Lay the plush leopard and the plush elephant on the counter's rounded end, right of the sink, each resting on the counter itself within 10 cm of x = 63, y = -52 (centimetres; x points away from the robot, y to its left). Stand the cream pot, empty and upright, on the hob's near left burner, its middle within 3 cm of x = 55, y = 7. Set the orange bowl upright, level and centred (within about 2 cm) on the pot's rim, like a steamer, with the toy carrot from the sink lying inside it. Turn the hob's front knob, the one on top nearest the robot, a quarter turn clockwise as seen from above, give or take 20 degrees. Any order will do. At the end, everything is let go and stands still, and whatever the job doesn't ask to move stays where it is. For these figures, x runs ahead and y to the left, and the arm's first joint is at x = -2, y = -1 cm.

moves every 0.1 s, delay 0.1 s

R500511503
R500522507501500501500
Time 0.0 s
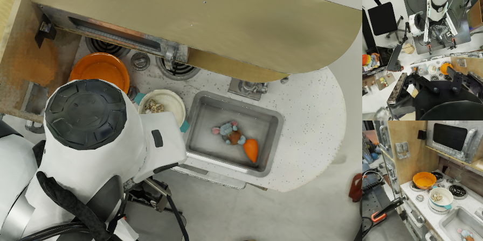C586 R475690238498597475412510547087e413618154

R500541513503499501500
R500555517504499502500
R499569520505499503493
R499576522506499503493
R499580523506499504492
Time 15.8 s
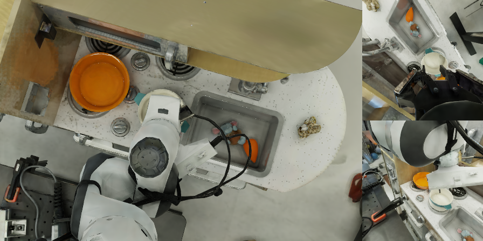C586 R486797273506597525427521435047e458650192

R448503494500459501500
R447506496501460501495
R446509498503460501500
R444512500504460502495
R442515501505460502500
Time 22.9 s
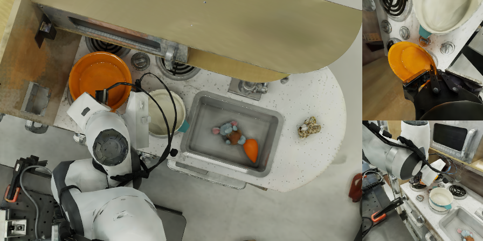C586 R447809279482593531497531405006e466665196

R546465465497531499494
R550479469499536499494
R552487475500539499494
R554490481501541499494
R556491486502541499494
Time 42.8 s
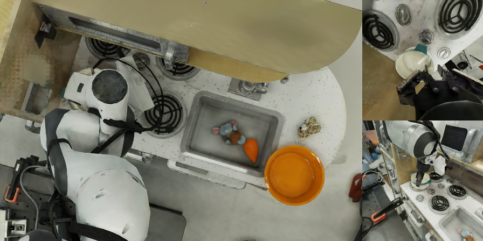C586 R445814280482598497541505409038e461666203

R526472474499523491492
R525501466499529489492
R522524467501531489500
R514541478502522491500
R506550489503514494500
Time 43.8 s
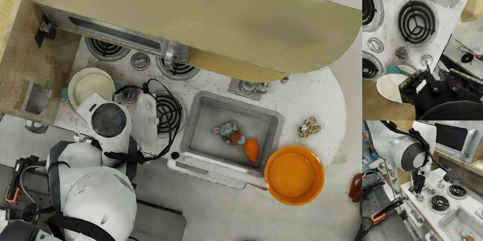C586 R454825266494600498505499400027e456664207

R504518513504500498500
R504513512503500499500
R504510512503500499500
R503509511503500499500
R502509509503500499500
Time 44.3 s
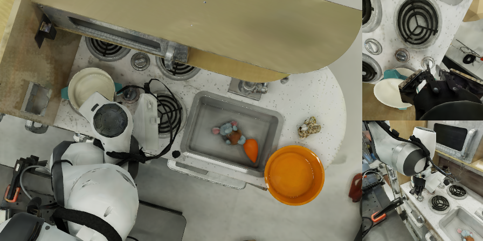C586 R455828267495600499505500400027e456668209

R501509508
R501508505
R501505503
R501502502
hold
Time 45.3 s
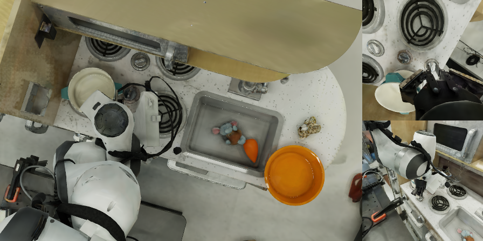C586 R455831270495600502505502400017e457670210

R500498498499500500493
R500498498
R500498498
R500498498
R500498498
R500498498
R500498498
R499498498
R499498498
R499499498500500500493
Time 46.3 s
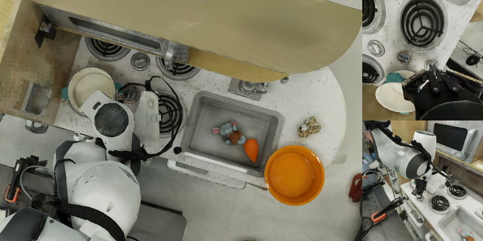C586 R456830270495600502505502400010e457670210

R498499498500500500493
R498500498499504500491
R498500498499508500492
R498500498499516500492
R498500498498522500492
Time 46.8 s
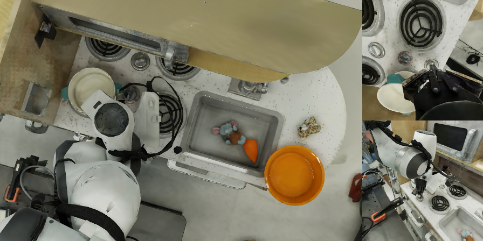C586 R456830270495600501498501400008e456670210

R498500498498529499492
R498500498498533499492
R498500498499536499492
R498500498500538499492
R498500499500539499492
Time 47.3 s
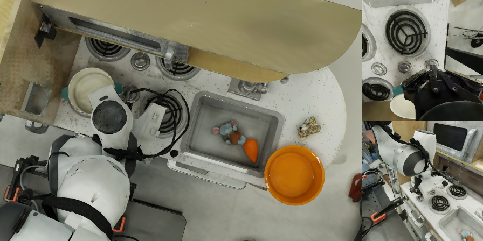C586 R456830269496600499458498409008e451669213

R498500499500539499492
R498500499500539498492
R498500500500539498492
R499500500500539498492
R499500500501539498492
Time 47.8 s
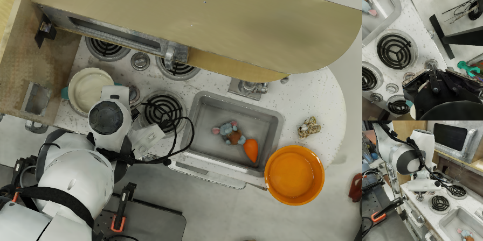C586 R456830269497600498419497442008e445668216

R499500501501536498492
R500500501501534498492
R500500501501529498492
R500500501502525498492
R500500501502519498492
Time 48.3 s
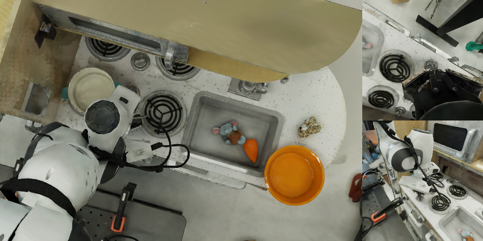C586 R455830269498600498402498480008e440667219

R501500501502514498492
R501500501502509498492
R501500501502505498492
R501500501502502498492
hold
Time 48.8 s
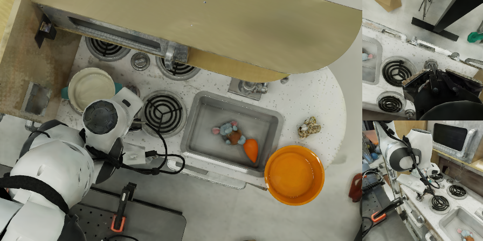C586 R455830269499600498400499492008e437667220

hold
hold
R501500501501500499514
R501500501501500500505
R501500501500500500518
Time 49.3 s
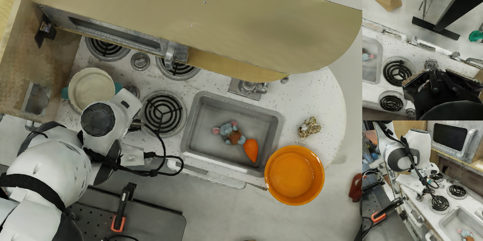C586 R455830269500600500400500493017e437667220

R502500500500500500510
R501501500500500500510
hold
hold
hold
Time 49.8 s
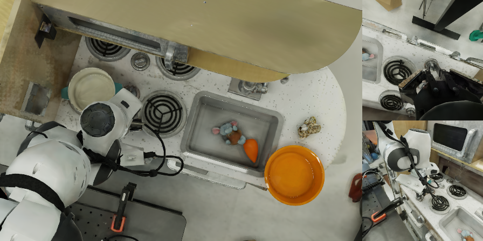C586 R455830269500600500400500493026e436665219

R501490500
R501479500
R504459499
R506443497
R528444491499498498500
R549450484498496497500
R568469479498494495508
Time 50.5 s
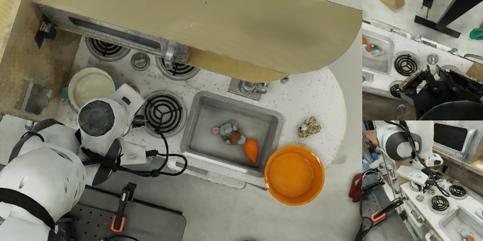C586 R462814271503600503400503493026e437657214

R578486476498492494508
R582499477498491494509
R582506482498491494500
R583508489499491493507
R585511493499491492500
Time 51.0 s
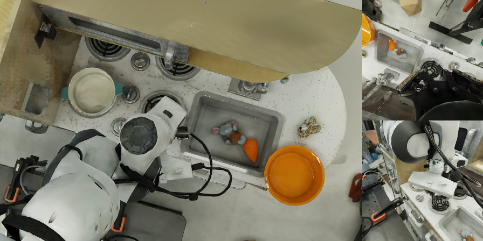C586 R492809262512599502402512486040e445654207

R586514495499491492507
R587515495499490492500
R588519496500490492507
R589522496500490492500
R585533498500491492506
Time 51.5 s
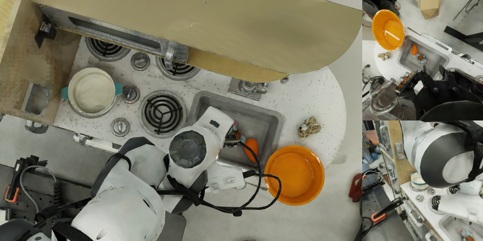C586 R523809256521598503405522478050e456662205

R579544501500491492500
R560555507500492493505
R542562511500493494500
R527558514500494495500
R519549514500495496500
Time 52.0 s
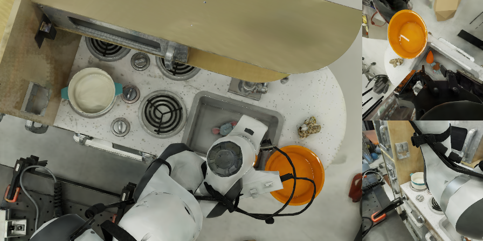C586 R542823255528596504408528473054e465676204

R515533512500496497500
R513520509500497497500
R511511507499497498500
R509507505499497498500
R507507504499497498500
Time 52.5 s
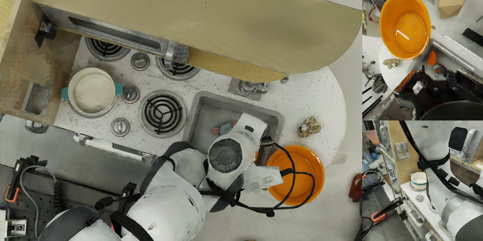C586 R544829257529596505409529471054e467686206

R506508502499497499500
R504509501
R503508501
R502505500
R502501500
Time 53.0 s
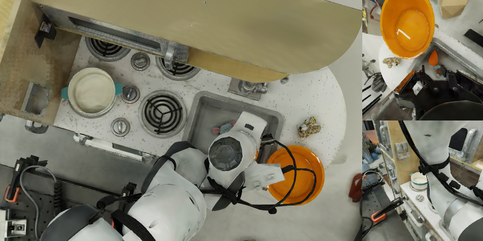C586 R545832258530595505410530469054e467688206

hold
R500498499
R499498499
R497499499
R497499500
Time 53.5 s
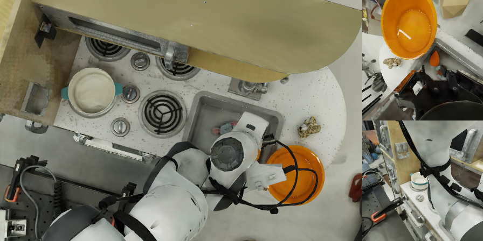C586 R546832258531595506410531469054e468689206

R497499500
R497499500
R497499499
R498498499
R499498499
R499498499
R499509499
R500520500
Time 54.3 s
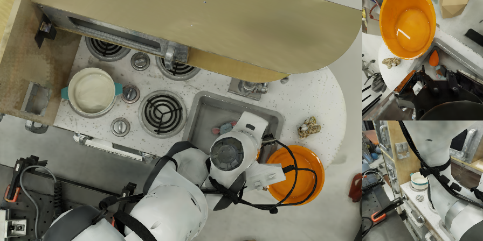C586 R546832258530595505410530469054e468690206

R500535500499499500500
R502547502500498499500
R504548504
R506544506501498498500
R508530507501498498500
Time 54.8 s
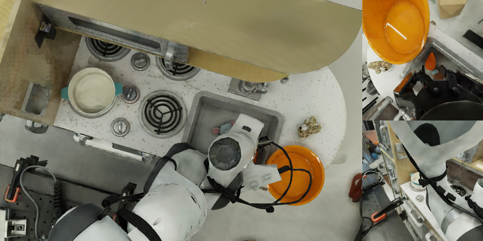C586 R544843256528596503410528468054e468697206

R509518508502498498500
R509510508502499498500
R507506506
R506506505
R504507504
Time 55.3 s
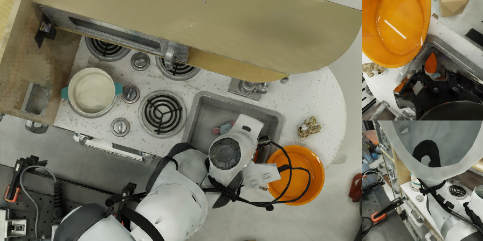C586 R546846257529596505410529468054e469703206

R502507503500499499493
R501506502500499499493
R501504501500499499490
R501501501500500499495
hold
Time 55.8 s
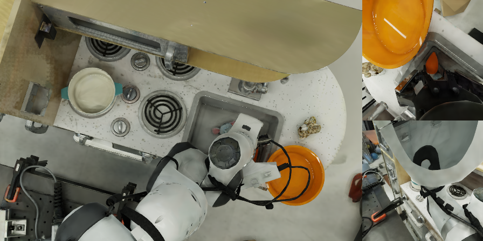C586 R546849258529595505410529467042e469705206

R501498500
R500498499
hold
hold
hold
hold
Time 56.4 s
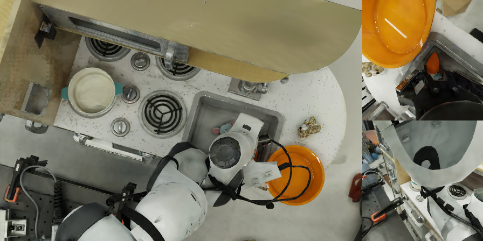C586 R546848258530595505411530466042e469705206

hold
R499499500501501500492
R499499499501501500492
R499500499501500500460
R498500498500500500464
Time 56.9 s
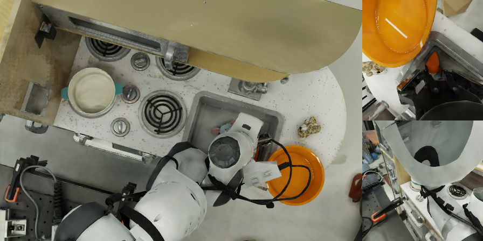C586 R547848259531595505411531466036e468705206

R498500499500500501463
R498500499500500501463
R498500499
R498500499
R498500499
R498500499
R498500499
R498500499
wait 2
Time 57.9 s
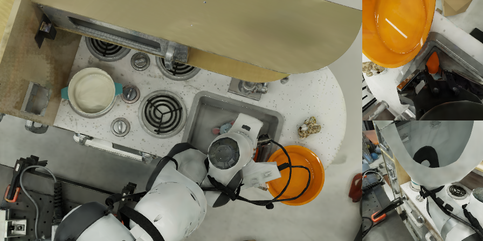C586 R546848258531595505411531467036e468705206

hold
hold
R500488499500502500490
R499475498500504500490
R499453497501508500490
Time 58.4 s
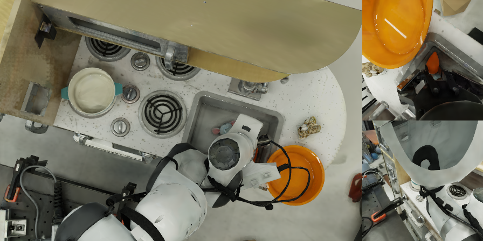C586 R546847258530595505410530468036e468701206

R499434496501511499490
R499419494502514499490
R498410490501517498490
R506417482502525498490
R514426475503532498490
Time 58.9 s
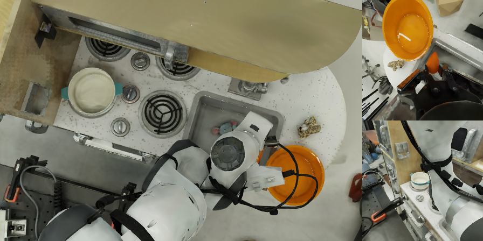C586 R548823257532595505407532485036e466684206

R525450471505538498490
R535471470506541497490
R542488471507542496490
R548498474507542494490
R553503480508542493490
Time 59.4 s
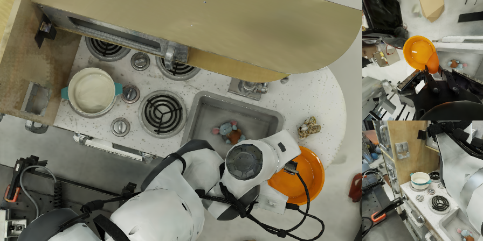C586 R558810244533594496412532535036e462675207

R557506485508541491490
R553522492507535491490
R548536497505530491490
R535546505503519493490
R526550511501510494490
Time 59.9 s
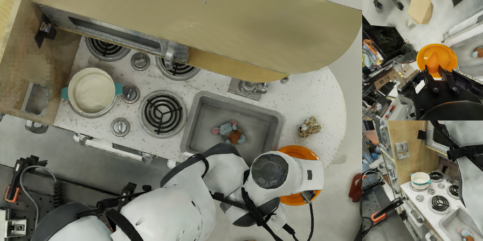C586 R572817234535593488439532572036e465685208

R519540516500504495490
R517527516500501496490
R517514516500500496490
R517506515501500497490
R516502513501500497490
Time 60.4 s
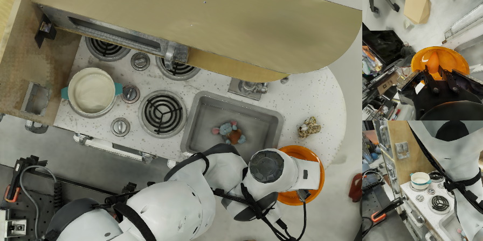C586 R573829235536592487442533574036e466698209

R514501512
R512501512
R510501512
R510501512
R509501512
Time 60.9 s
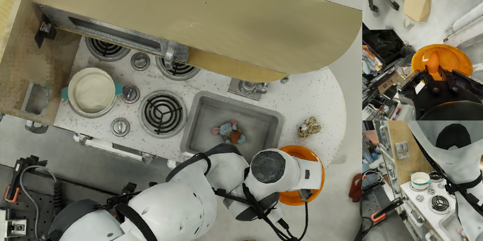C586 R574829235536592488442533575036e466700208

R510499511
R509498511
R506498509
R504498507
R501498504
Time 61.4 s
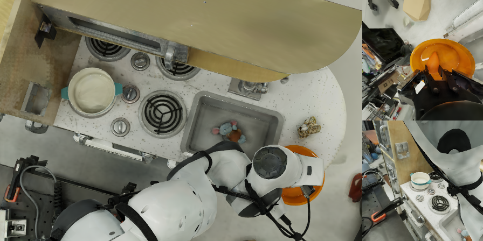C586 R576829238538592488442534575036e467702208

R500498501
hold
R499498499499500500515
R499498499499500500515
R499498499499500500515
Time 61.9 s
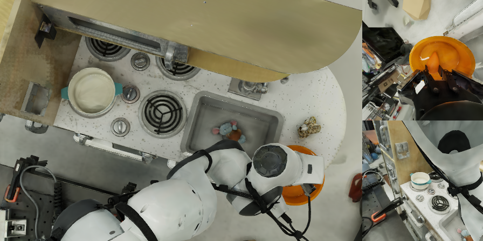C586 R577829239538592488442534574042e466703208

R499499499500500500509
hold
R499499498
R499499498
R499500498
R499500499
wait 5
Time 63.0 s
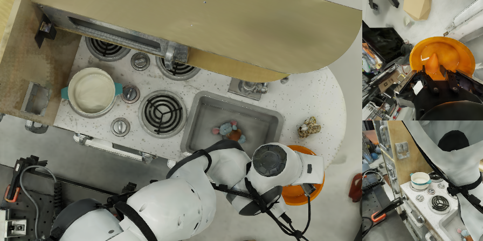C586 R576829238538592487443534574051e466701209

hold
R497487501
R494475502
R490457504
R485442505500499501500
R471447513500498503494
R458457519499497505494
R446479525499497507490
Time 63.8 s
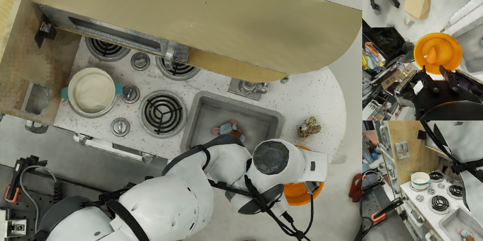C586 R573814243538592489443533575045e462690211

R440497529498497508495
R453521523499498507495
R470538515499499505500
R492546503499500503500
R509549496
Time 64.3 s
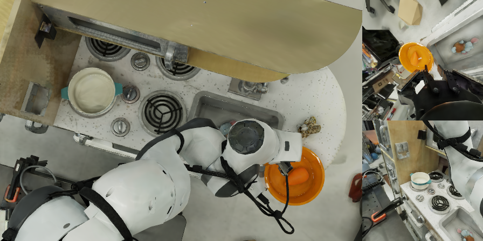C586 R556819251532594489438529573038e457686215

R518543497
R521537502
R518524506
R513514509
R510508511
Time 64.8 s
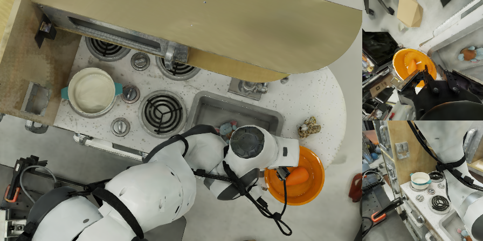C586 R559830247531594487439530573038e460695214

R507505511
R506505509502500500488
R505505507501500500488
R505505505501500501482
R504504503500500501491
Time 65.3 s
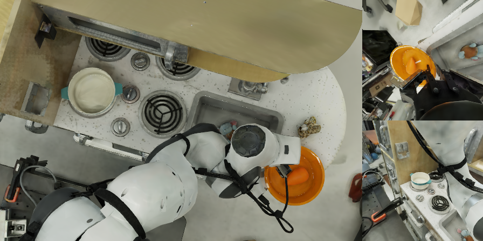C586 R560831250532594489439529573024e460697214

R502502502500500500493
hold
hold
hold
hold
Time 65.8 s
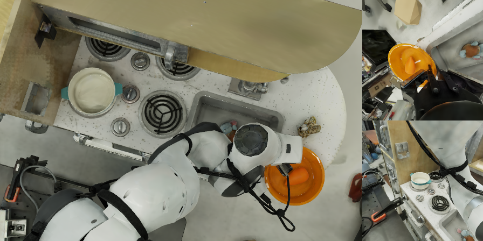C586 R561831251532594489439529573017e461699213

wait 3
R499499499500500500491
R499499499500500500491
R499499498500500500494
R499499498
R499499498
R499499498
R499499498
hold
hold
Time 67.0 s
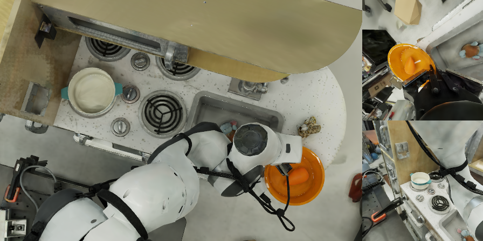C586 R561832250531594489438529573008e461699213

hold
R500498500500500500492
R500498500500500500492
R500499500500500500493
R498501500500499500494
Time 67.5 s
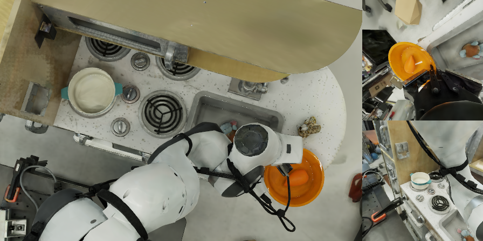C586 R561831250532594489439529573005e461699213

R499501501500499500494
R499501501500499500494
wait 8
R498488500
R495475500
R488461501499498500495
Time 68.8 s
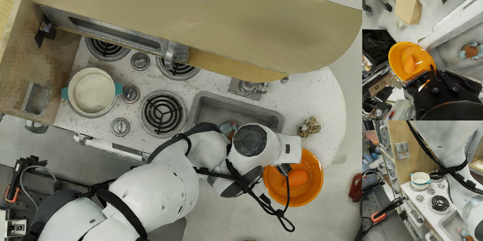C586 R560830250532594490438529573005e460696214

R481449503499496500494
R471448503499491500495
R464452501498488500495
R456462498498485500495
R451470498498483500495
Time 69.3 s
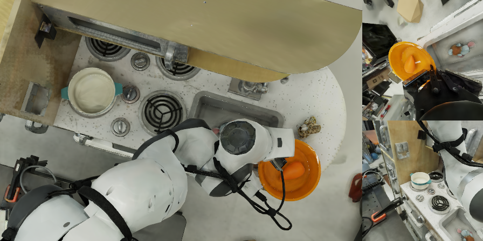C586 R551816255534594494430530565005e454682216

R446476499498480501495
R443478499498477501495
R441479500499474500495
R440479501499473500495
R436478501499470500495
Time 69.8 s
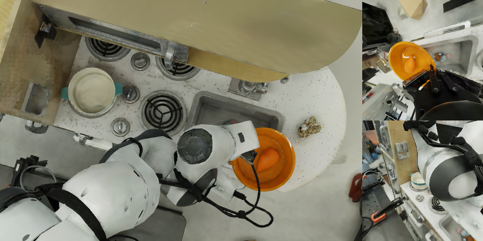C586 R529811258535594503414530540005e447668215

R433478502499468500495
R429476503499464499495
R426475503500462499495
R426476503500460499495
R427477503500459499495
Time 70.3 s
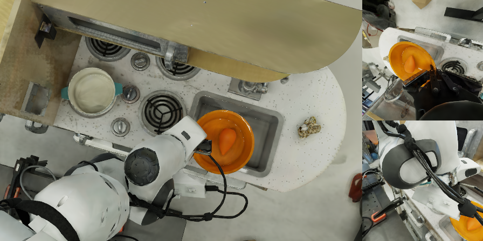C586 R499807262529594520405530495005e441657212

R433479504499459498495
R438481505499459498495
R444485507500459498495
R448488509500458498495
R454491511500458498495
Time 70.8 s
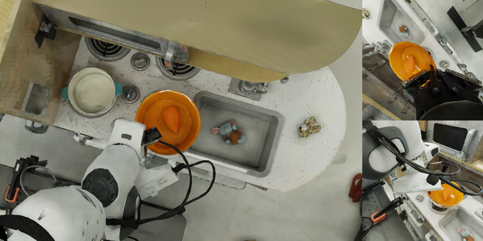C586 R468803264513594532423530444005e439650208

R459493513501459498495
R465494515501461498495
R469495518501462497495
R477497520501466497495
R485500522500469496495
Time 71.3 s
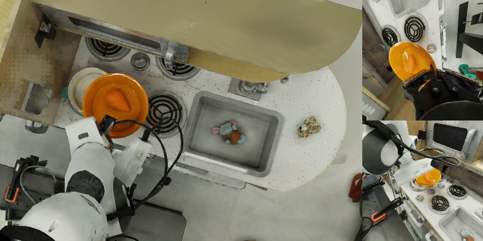C586 R444801268492593536463531412005e444650204

R492506524500474495495
R497512525500477495495
R503523523500484496495
R506532521500490497495
R512535517500496498495e507531521
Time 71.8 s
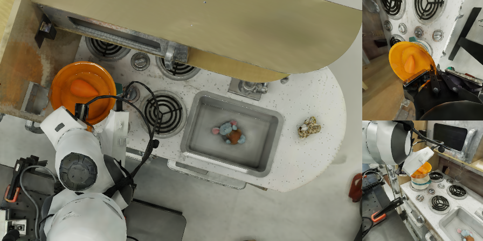C586 R434801273483593533492532406005e453653200

R513534515
R516526514
R518517514501502497495
R521511513501503497495
R521508512501503497495e500508506
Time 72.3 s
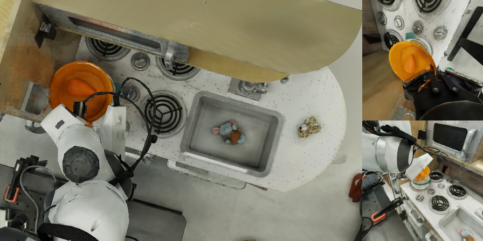C586 R432808273482593531495531405005e453658205

R520507511501503497495
R519507509500503498495
R515506506e504507502
R511506504
R509505502
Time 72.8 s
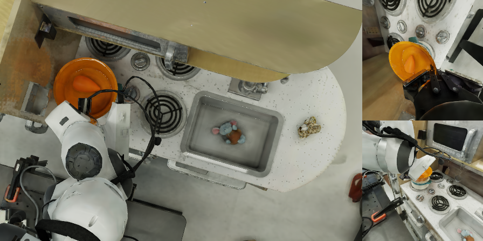C586 R436809276484593533494532405005e453659206

R505503500
hold
hold
R499498499
R498498500
